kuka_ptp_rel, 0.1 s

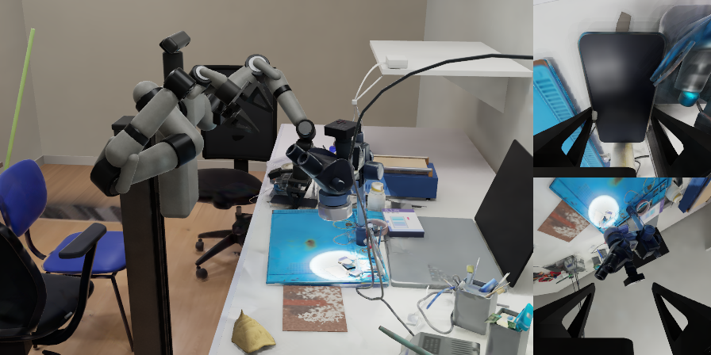R joints 45 69 126 -141 28 -39 -87, 275 -256 423, 78 1 -63, 32 86 40, 89. L joints 51 153 54 -119 -20 -40 -31, 355 188 16, -6 0 -100, 15 99 -1, 84. Camera 430 -1757 814, -9 94 -34, 100 9 0

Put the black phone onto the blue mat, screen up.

L: PTP_REL {A1 -1.24, A2 -0.07, A3 0.35, A4 -1.15, A5 1.72, A6 0.21, A7 -1.00}
L: GRIP(67.7)
